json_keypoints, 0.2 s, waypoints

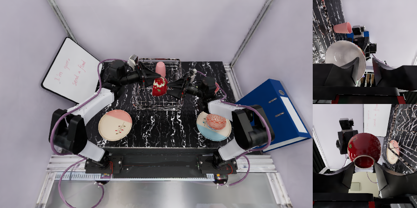R 328 -46 255, 37 93 0, 0 0 -100, 59. L 349 17 312, 40 -91 -11, -7 -15 99, 37. Camera -121 11 854, 51 1 -86, 0 -100 -1
{"right": {"points": [283.0, -157.1, 254.0, 327.6, -45.9, 294.2, 327.8, -45.6, 214.8]}, "left": {"points": [301.0, 126.0, 324.8, 347.4, 12.7, 340.2, 351.4, 21.2, 283.5]}}

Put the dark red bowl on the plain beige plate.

{"right": {"points": [283.0, -157.1, 256.0, 327.7, -45.8, 275.7, 327.8, -45.6, 237.3]}, "left": {"points": [300.4, 125.7, 325.1, 348.7, 15.5, 321.7, 350.1, 18.5, 302.0]}}
